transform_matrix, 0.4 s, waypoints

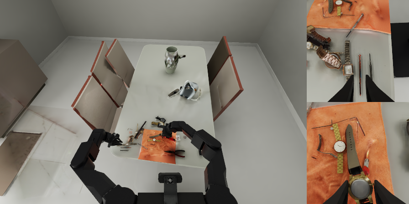R 544 4 63, 9 51 -86, 98 -20 -1, 34. L 455 340 82, -1 -73 -68, -100 3 -1, 16. Camera -53 43 1200, 64 3 -77, 1 -100 -3
right matrix: 0.178 0.980 0.091 0.544 0.838 -0.199 0.509 0.004 0.517 -0.014 -0.856 0.063; gripper: 0.034
left matrix: -0.023 -1.000 -0.015 0.455 -0.682 0.027 -0.731 0.340 0.731 -0.007 -0.682 0.082; gripper: 0.016

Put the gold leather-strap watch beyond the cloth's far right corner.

right matrix: 0.181 0.977 0.109 0.551 0.827 -0.212 0.521 0.000 0.533 -0.004 -0.846 0.074; gripper: 0.000
left matrix: -0.024 -1.000 -0.014 0.455 -0.682 0.027 -0.731 0.341 0.731 -0.007 -0.683 0.083; gripper: 0.017
